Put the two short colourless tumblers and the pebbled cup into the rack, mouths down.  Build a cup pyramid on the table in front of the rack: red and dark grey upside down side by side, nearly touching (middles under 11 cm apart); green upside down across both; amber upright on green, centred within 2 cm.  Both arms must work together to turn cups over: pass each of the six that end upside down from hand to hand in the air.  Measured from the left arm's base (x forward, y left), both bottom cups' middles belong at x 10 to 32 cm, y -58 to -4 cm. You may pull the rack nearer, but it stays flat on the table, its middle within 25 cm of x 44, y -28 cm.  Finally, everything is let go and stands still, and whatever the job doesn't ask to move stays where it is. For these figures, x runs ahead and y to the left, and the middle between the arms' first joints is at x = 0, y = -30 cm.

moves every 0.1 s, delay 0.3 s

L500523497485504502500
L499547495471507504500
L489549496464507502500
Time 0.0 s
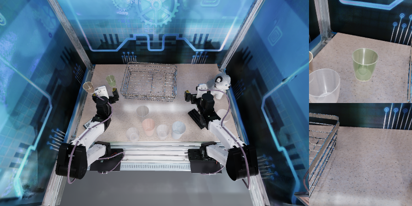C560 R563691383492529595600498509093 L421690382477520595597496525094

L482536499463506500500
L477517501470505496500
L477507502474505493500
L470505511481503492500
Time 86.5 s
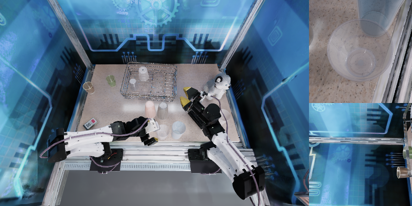C560 R536665361438494578497600506092 L500708320566572523533500406093

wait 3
L511498504501500497500
L522495508503500492500
L533505513503500492500
L539515515502500494500
L538528514501500498500
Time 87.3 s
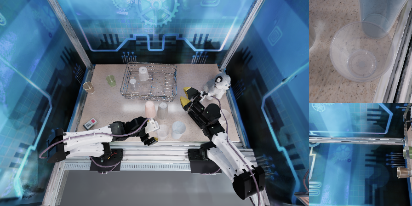C560 R536665361438494578497600506092 L500707321567571524534500406093

L535533513500500499500
L527531510500500500500
L520528508499500501500
L513515505
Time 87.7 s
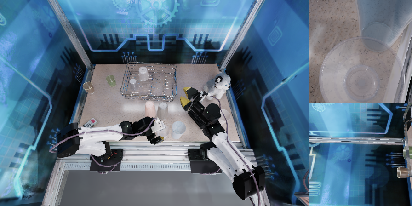C560 R536665361438494578497600506092 L509716324567571524534500406093

L510505504
L508499503
L506499502
L505501502
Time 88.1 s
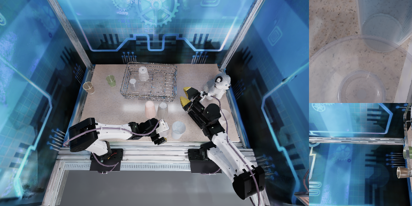C560 R536665361438494578497600506092 L513725325564573523534500406093

L504501502
L504501502
L503500501
L503499501
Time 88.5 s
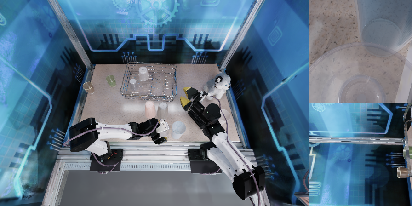C560 R536665361438494578497600506092 L514724326565572523534500406093

L503497501
L502497501
L502497501
L502497501
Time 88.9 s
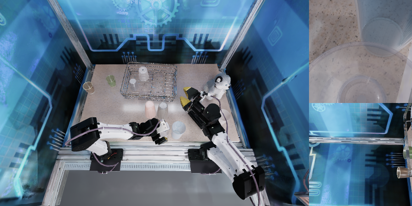C560 R536665361438494578497600506092 L514725326565572523534500406093

L502498501
L501498501
hold
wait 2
L500500500501500500493
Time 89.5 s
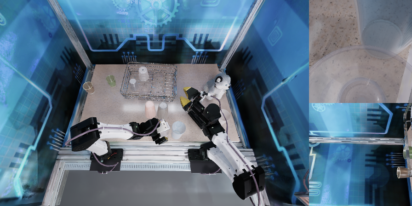C560 R536665361438494578497600506092 L515725326565572523534500406093

L500500500501500500493
L500500500500500500486
L500500500500500500486
L500500500500500500486
L500500500500500500493
L487499494496502506493
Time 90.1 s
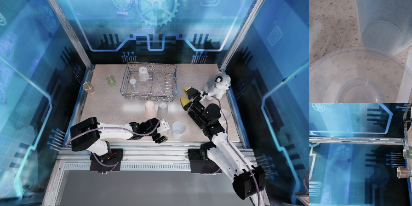C560 R536665361438494578497600506092 L515724326566572523534500406082

L473497487492504512493
L482460501491500500490
L494424517491495486490
L503409531489488473490
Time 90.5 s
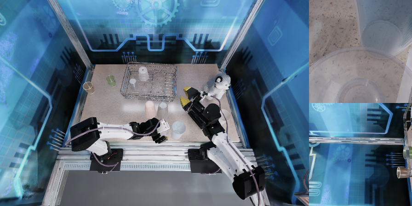C560 R536665361438494578497600506092 L514724326564573522534499406082

L504412534486485467490
L498434528481484467490
L498445526479484467490
L501446524479484464490
